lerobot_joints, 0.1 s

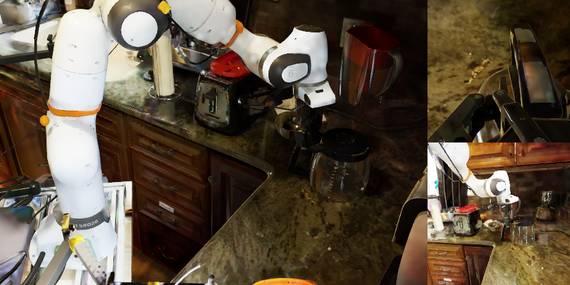R joints 10 13 2 -115 -9 134 55, 605 108 109, 9 -7 -99, 61 79 0, 50. Camera 202 -937 902, 10 81 -58, 99 -13 0
{"j1.pos": 9.6, "j2.pos": 12.8, "j3.pos": 2.1, "j4.pos": -115.4, "j5.pos": -9.0, "j6.pos": 134.2, "j7.pos": 54.7, "grip.pos": 56}

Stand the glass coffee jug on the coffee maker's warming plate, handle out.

{"j1.pos": 9.0, "j2.pos": 15.0, "j3.pos": 1.9, "j4.pos": -113.7, "j5.pos": -8.8, "j6.pos": 134.6, "j7.pos": 53.2, "grip.pos": 55}
